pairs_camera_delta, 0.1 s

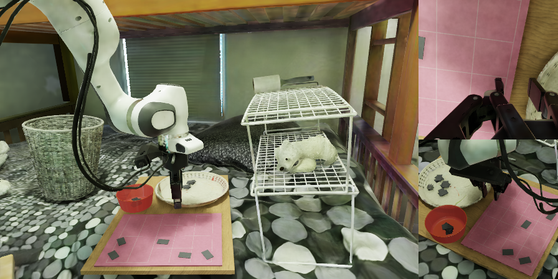R -94 187 852, 3 97 25, -8 -25 96, 36. Camera 488, -4 -95 -29

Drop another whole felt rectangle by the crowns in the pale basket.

position x=-15 y=+16 z=-86 rotation rx=+4.2 ry=+9.0 rz=+0.9 grip=+1
